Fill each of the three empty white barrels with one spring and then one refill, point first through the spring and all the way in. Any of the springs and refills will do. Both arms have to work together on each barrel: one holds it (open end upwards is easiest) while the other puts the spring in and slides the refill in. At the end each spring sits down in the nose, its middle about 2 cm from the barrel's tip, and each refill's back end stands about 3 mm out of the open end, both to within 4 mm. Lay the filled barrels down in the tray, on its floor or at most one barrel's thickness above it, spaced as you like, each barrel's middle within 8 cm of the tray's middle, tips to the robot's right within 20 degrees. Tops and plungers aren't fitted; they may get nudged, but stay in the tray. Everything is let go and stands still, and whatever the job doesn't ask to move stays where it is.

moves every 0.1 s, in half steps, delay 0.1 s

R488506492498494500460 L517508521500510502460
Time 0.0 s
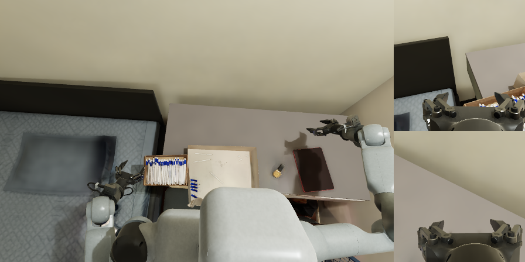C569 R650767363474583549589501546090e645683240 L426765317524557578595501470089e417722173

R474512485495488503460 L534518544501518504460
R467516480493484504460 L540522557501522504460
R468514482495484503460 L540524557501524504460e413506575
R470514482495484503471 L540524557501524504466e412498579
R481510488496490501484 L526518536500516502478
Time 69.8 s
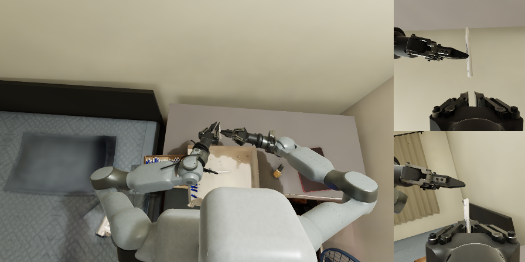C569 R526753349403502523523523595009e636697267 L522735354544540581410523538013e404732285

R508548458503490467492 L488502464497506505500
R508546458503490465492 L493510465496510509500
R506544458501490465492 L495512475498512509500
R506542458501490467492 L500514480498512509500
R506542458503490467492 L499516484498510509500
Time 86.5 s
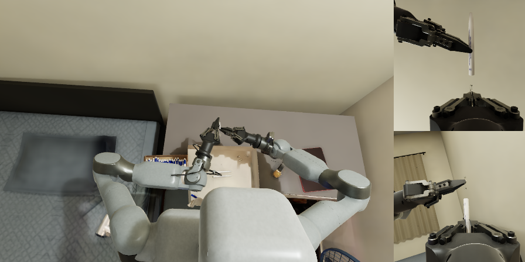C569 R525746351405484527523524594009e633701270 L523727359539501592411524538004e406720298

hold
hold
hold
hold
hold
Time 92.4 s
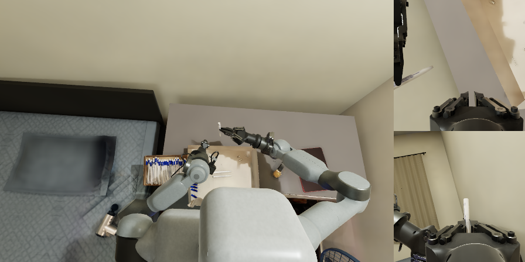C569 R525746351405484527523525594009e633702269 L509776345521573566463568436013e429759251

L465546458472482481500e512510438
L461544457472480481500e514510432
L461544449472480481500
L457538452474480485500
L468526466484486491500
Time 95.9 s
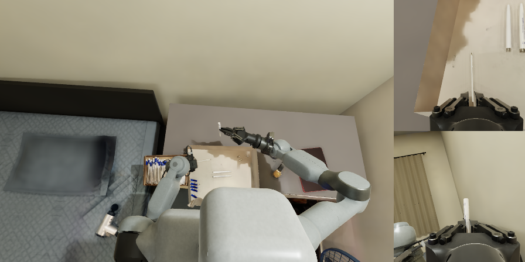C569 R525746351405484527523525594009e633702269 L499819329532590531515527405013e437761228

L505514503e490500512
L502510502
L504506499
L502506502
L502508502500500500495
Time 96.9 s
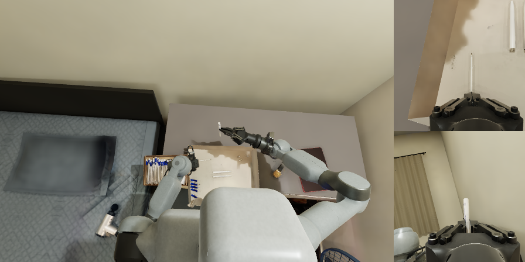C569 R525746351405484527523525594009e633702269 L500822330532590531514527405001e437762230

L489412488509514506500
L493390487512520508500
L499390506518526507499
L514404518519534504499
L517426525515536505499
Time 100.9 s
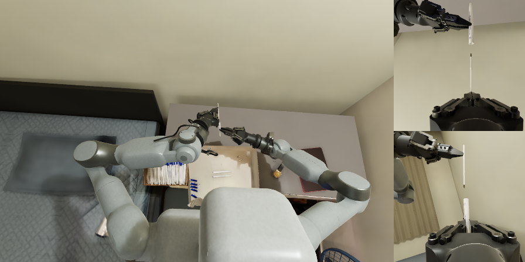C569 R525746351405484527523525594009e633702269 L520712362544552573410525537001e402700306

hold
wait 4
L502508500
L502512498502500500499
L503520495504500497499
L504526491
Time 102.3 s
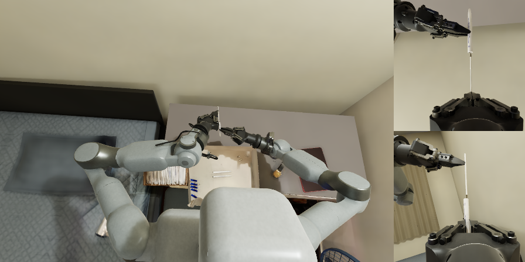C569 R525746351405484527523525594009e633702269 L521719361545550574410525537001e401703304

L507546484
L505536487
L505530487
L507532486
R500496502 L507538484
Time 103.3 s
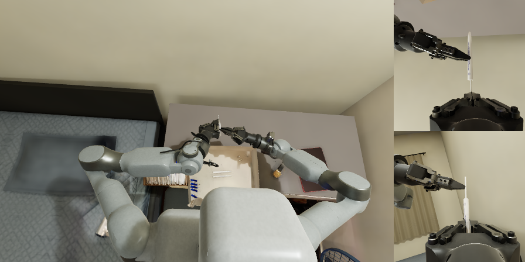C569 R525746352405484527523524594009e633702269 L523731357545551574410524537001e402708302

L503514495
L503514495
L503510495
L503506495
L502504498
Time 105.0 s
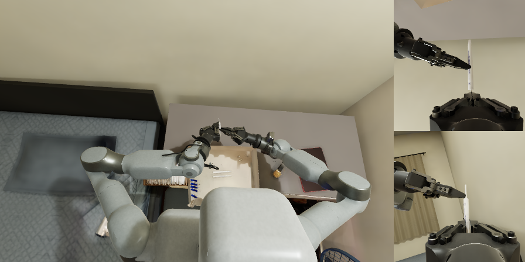C569 R525746351405484527523525594009e633702269 L523736356544550574410524538001e402710301

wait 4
L498496502
L498492502
L497486505
L497484505
L499488504
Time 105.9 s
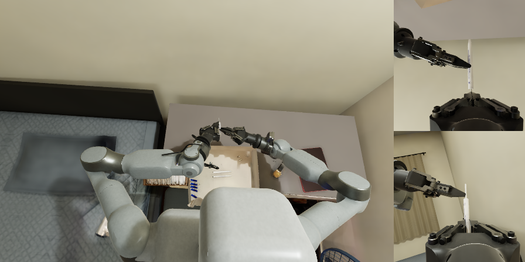C569 R525746351405484527523525594009e633702269 L523735356544551574410524537001e402710301

L498494502
L498496500
L500496500
L500496500
L500496502
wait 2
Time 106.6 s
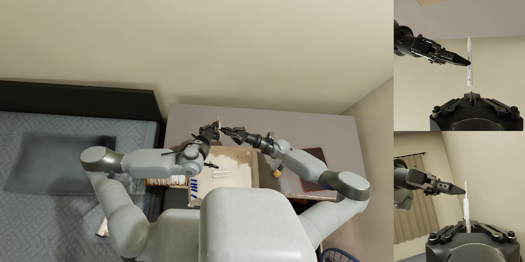C569 R525746351405484527523525594009e633702269 L523734357544550574410524537001e402709301

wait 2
L502504498
L502508498
L501512496
L503514495
L501512496
L502508498
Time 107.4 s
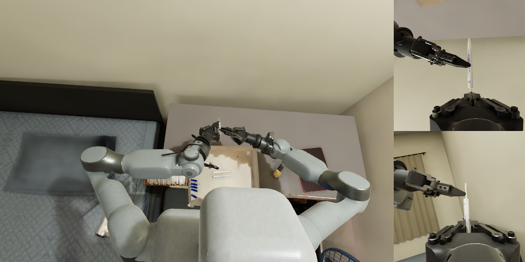C569 R525746351405484527523525594009e633702269 L523735356544550574410523538001e402710301

L502506498
L500504498
L500504498
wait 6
L499486504
L498474509
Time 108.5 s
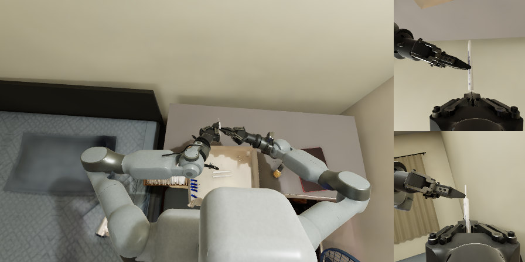C569 R525746351405484527523525594009e633702269 L523736356544551574410524538001e402710301

L495452515
L491444516
L491436518
L491438518
L492438520
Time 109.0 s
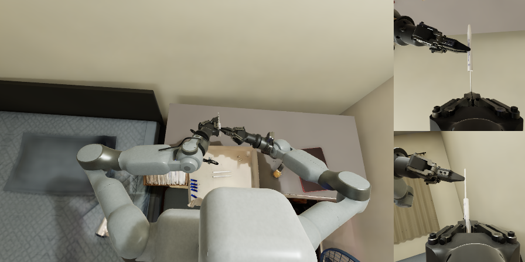C569 R525746351405484527523525594009e633702269 L522725359544551574410524537001e402705303

L492438520
L493446518
L493456516
L496476509
L497488505
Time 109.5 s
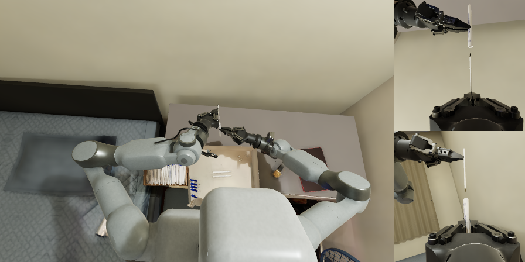C569 R525746351405484527523525594009e633702269 L520714362545550574411524538001e401700305

hold
hold
hold
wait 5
L502506498
L504512497
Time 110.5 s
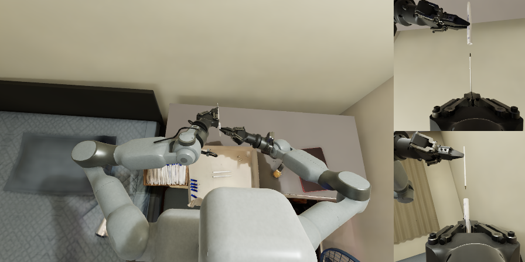C569 R525746351405484527523525594009e633702269 L520713362544550574410524538002e401699305

L505520493
L504524491
L504522491
L504518491
L506526491
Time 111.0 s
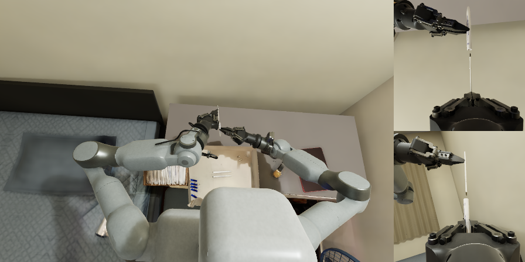C569 R525746351405484527523525594009e633702269 L520716362544550575410523537002e401701305

L508534488e499506496
L509546484e499512496
L509546484
L505536487
L505530487
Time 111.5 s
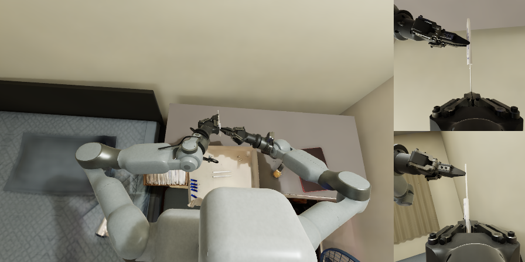C569 R525746351405484527523525594009e633702269 L522724359544550575410523537002e401704304

L506528489
L505532487
L504524491
L505516493
L503514495
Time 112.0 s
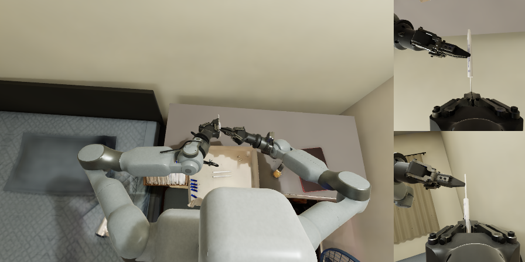C569 R525746351405484527523525594009e633702269 L522730358544550574410523537002e402706303

L503514495
L503516495
L503516495
L503516493
L503512495
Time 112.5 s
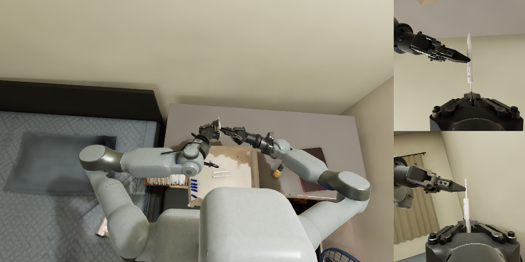C569 R525746351405484527523525594009e633702269 L523733357544550575410523537002e402708302

L503508495
L504504497
L502504498
L502504498
hold
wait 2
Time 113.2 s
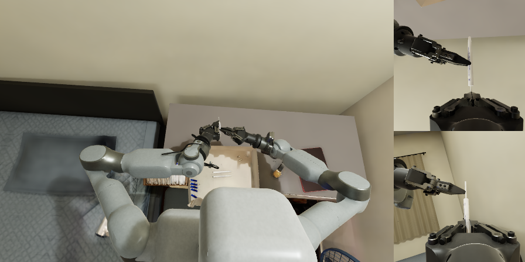C569 R525746351405484527523525594009e633702269 L523734356544550574410524538002e402708302

hold
L500504500
L502508500
L502510498
L501512496
L502508498
L502504500
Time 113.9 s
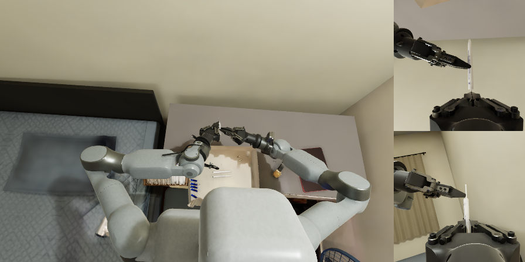C569 R525746351405484527523525594009e633702269 L523736356544550574410524538002e402709302

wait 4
L498494500
L498488502
L497484505
L497482505
L496490503
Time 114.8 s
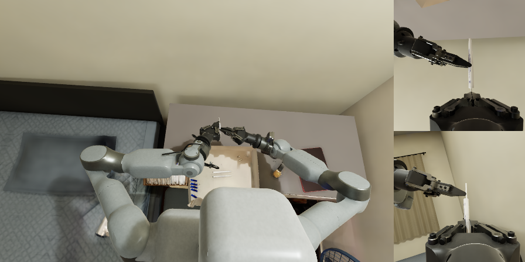C569 R525746351405484527523525594009e633702269 L523735356544550574410524538002e402709302

L498494502
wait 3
L498502498
L497506496
L499510496
L501514496
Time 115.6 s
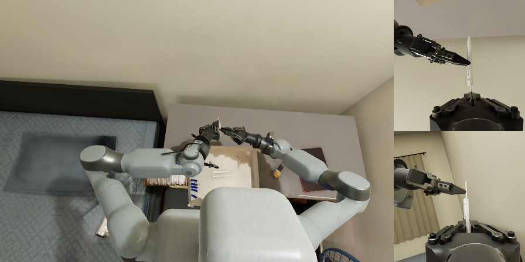C569 R525746351405484527523525594009e633702269 L523734357544550574410524538002e402708302

L501510496
L502506498
L500504498
hold
hold
hold
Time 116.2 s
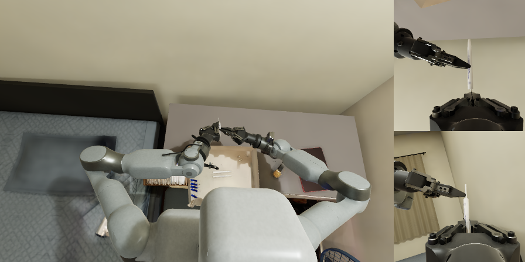C569 R525746351405484527523525594009e633702269 L523735356544550574410524538002e402709302

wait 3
L499488504
L497474507
L493452516
L491442518
L492436520
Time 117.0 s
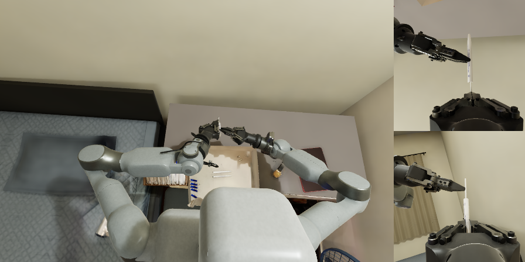C569 R525746351405484527523525594009e633702269 L522731357544551574410524538001e401706302

L493438518
L493438518
L491438518
L493446518
L493454516
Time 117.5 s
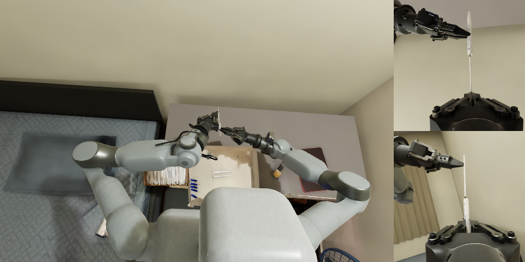C569 R525746351405484527523525594009e633702269 L521717361545551574411524538001e401700305

L496474509
L497488505
L498498502
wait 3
L502502500
L504508497
L505516493500502502499
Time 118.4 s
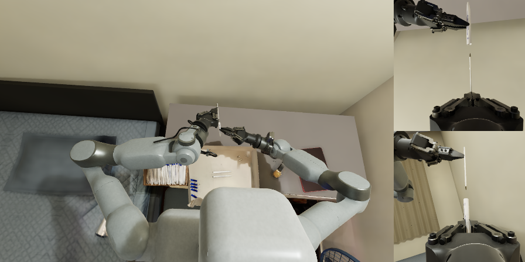C569 R525746351405484527523525594009e633702269 L520713363544550574410524538001e401698305

L506524491
L506522491
L505518493
L506524491
L508532488
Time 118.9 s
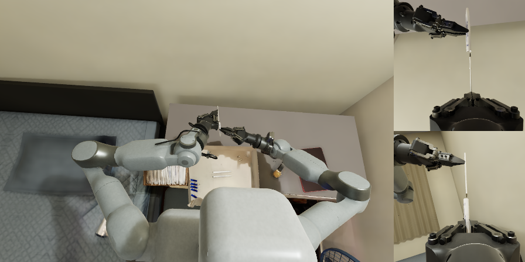C569 R525746351405484527523525594009e633702269 L520717362544550574410523538001e401700305

L509546482
L509548482
L507536486
L506528489
L507532486
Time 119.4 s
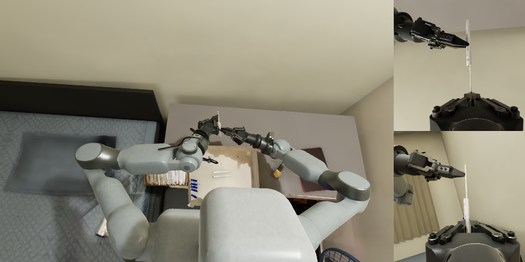C569 R525747351405484527523525594009e633702269 L522725360544549575410523538001e401704303

R498496500 L507538484
R498496500 L506532489
L503514495
L503514495
L503512495
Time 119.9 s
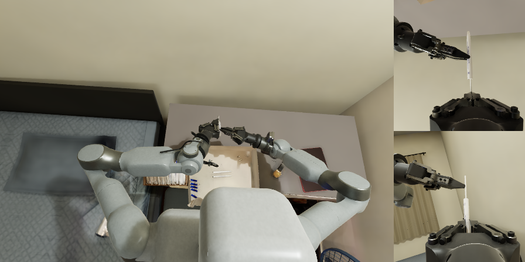C569 R525746352405484527523524594009e633702269 L522731357544550574410523538001e401706303

L503514495
L503514495
L503514495
L503512495e503496504
L504506497e503494505
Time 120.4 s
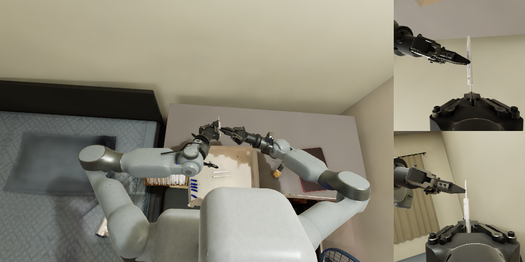C569 R525746352405484527523524594009e633703269 L523734357544551574410523538001e402707302

hold
hold
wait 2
L502504498
L500508498
L502510498
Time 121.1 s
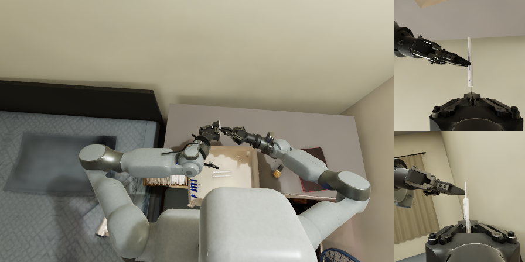C569 R525746352405484527523525594009e633703269 L523734356545550574411523538001e402707303

L502514498
L502510498
L500506498
hold
hold
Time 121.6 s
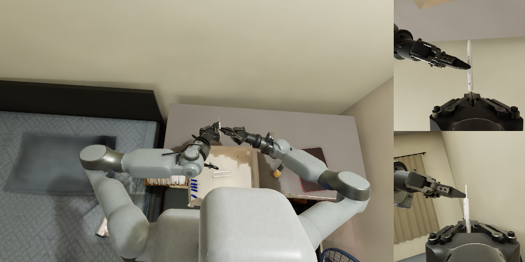C569 R525746352405484527523525594009e633703269 L523736356545551574411523538001e402707302

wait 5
L500494500
L500490502
L499486504
L497484505
L498488502
L498492502
L500496502
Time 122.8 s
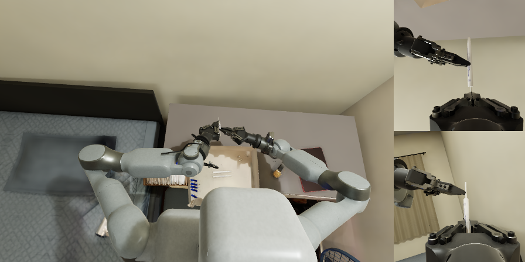C569 R525746352405484527523525594009e633703269 L523734356545551574411523538001e402707302

L500496502
L500496502
L500496502
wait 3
L502504498
L502508498
L502508498
L501512496
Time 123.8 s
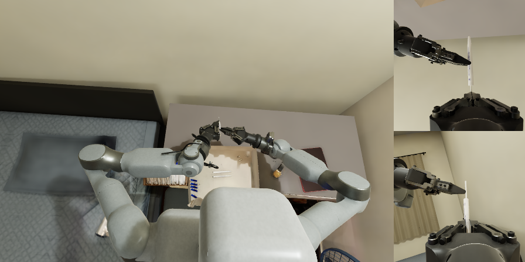C569 R525746352405484527523525594009e633703269 L523734357545550574410523538001e402707303

L501512496
L501512496
L502508498
L502506498
L502504498
